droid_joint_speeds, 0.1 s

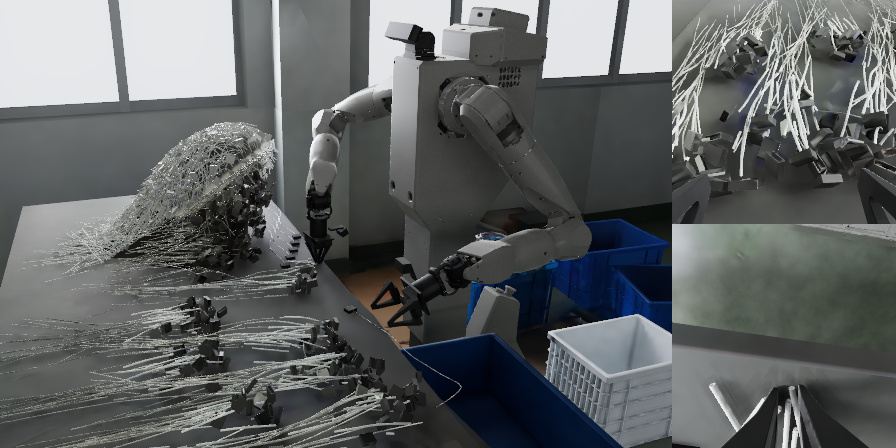R joints -45 -61 89 119 54 30 65, 335 -203 13, 0 -1 -100, -14 99 -1, 13. L joints -38 12 28 -123 19 23 16, 392 450 146, 93 2 -38, 1 -100 -2, 89. Camera 968 1699 872, -32 -88 -34, -94 34 0

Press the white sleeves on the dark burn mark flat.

[-0.10, 0.02, -0.02, 0.00, -0.13, -0.01, 0.10, 0.66, 0.00, 0.00, 0.00, 0.00, 0.00, 0.00, 0.00, 0.01]
